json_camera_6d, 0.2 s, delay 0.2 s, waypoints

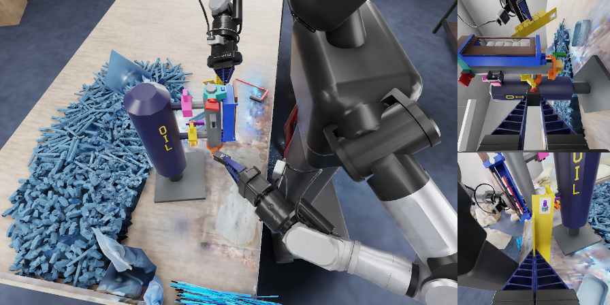R -17 -219 860, -2 98 -20, -93 5 35, 3. L -7 24 718, -62 -65 43, 2 54 84, 24. Camera 887, 0 -53 -85
{"right": {"position": [-0.017, -0.219, 0.860], "rotation": [-0.355, -0.198, -0.914, -0.935, 0.053, 0.351], "gripper": 0.003}, "left": {"position": [-0.007, 0.024, 0.718], "rotation": [0.785, -0.531, 0.320, 0.021, 0.538, 0.843], "gripper": 0.024}}

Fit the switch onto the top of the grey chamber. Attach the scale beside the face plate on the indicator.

{"right": {"position": [-0.003, -0.197, 0.807], "rotation": [-0.213, -0.328, -0.920, -0.977, 0.085, 0.196], "gripper": 0.000}, "left": {"position": [-0.007, 0.018, 0.722], "rotation": [0.793, -0.510, 0.333, -0.083, 0.451, 0.889], "gripper": 0.000}}
